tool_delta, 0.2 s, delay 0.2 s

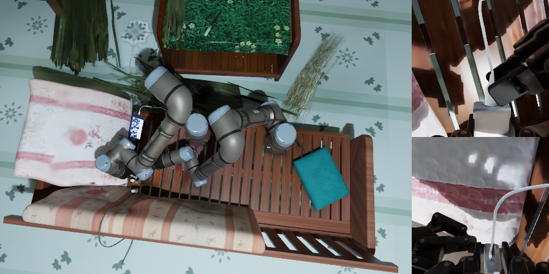R -372 1644 240, -90 36 -24, 35 93 9, 27. L -396 1652 199, 27 96 -11, 89 -29 -36, 38. Camera 1750, 0 97 25, 100 0 0

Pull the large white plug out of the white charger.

R499502506500500500497 L500500500500500500463
